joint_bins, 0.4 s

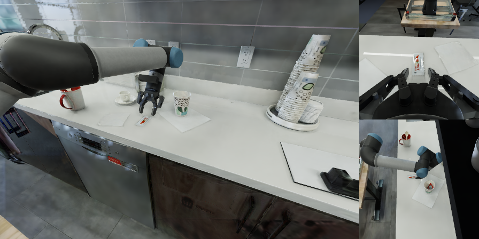R joints -194 -34 37 -56 -101 166, 679 -75 32, -62 -4 -78, -6 100 0, 57. Camera 155 -443 385, 79 30 -53, 37 -93 3

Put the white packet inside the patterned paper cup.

128 127 133 124 128 128 170
